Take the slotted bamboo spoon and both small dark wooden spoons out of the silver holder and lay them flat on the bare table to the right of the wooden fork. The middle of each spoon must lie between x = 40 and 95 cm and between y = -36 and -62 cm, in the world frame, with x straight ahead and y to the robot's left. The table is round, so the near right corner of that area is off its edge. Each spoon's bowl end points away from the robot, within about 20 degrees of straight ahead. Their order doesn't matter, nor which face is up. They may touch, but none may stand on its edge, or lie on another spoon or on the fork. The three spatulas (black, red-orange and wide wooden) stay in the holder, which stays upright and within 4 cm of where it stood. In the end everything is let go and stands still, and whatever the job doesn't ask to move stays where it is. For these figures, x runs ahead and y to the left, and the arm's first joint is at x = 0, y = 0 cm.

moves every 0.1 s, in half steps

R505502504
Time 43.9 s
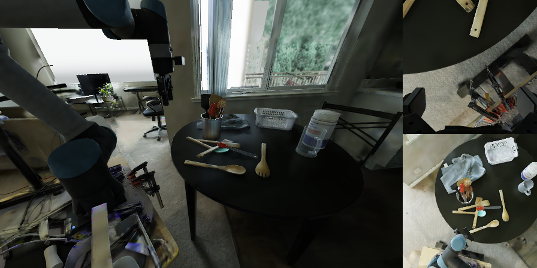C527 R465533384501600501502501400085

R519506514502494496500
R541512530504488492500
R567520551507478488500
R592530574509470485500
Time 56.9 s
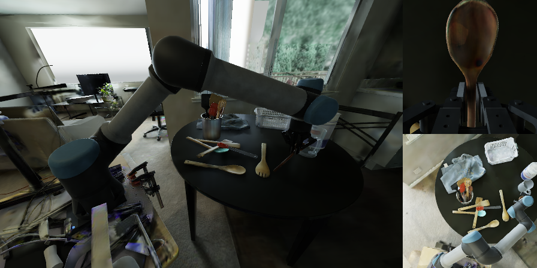C527 R605592369506600496553494416010

R519608289484508549490
R507594308487506545490
R499578342488504537490
R495556383492504527490
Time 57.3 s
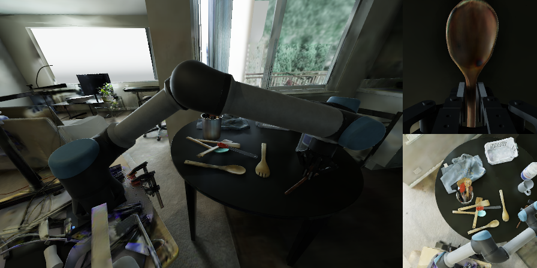C527 R607603346487599490552498414010

R496534426495502518490
R497520456497502509490
R499508477
R501504487
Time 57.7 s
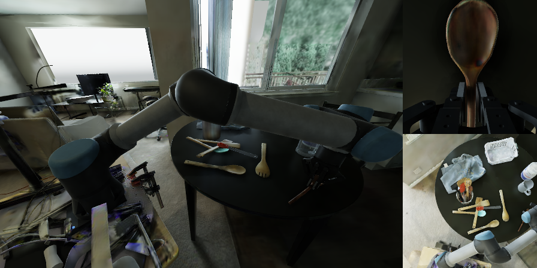C527 R606607339482598489551500414010

R501502494
R502500496
hold
hold
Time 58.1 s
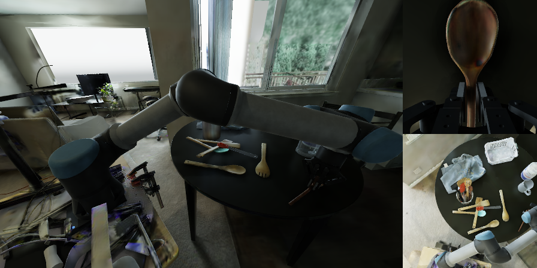C527 R606607338481598489551500414010

R500498500500498500532
R500500500500498500532
R500500500500500500532
R501500502500500500532
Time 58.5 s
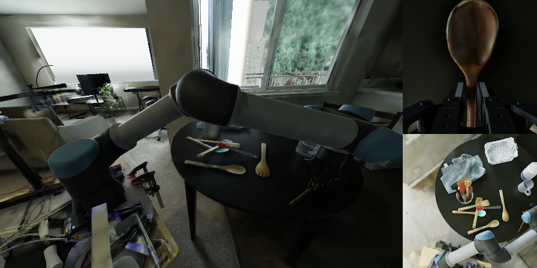C527 R607607338481598489551500414021

R501500502500500500529
R501500502500500500514
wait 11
R499498506
R500494522499500496500
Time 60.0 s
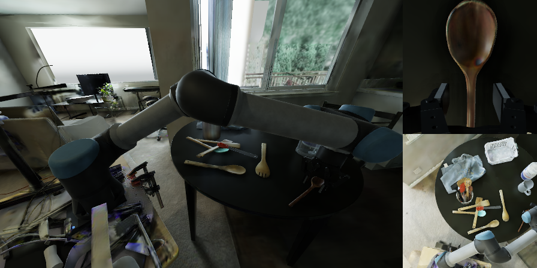C527 R607607338481598489551500414042

R500486548498498489500
R501476581498496482500
R498462616497494473500
R492450651497492466500
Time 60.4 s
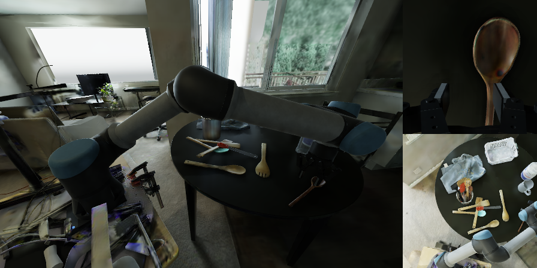C527 R607606345486598488552497415042

R482438682497492459500
R468426708497490452500
R449414731501490447500
R453430682500492457500
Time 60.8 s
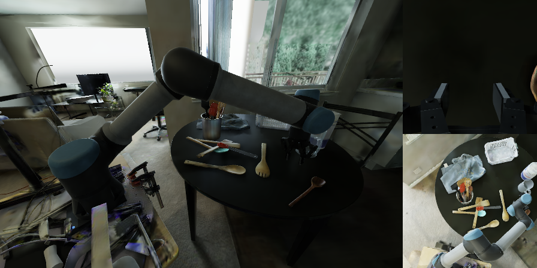C527 R604598371506599486554485417042

R433422693504492455500
R411414703509492451500
R381400723511490445500
R397416678511492455500
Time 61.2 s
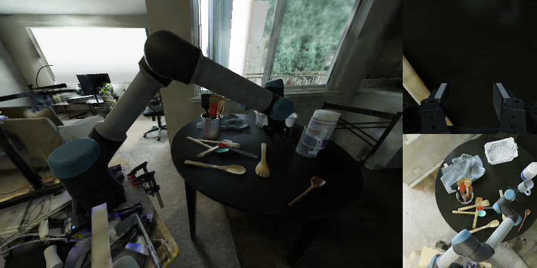C527 R595589395526596489553476418042

R373408685516490451500
R348402684520490451500
R374420643518492462500
R346410648523490458500
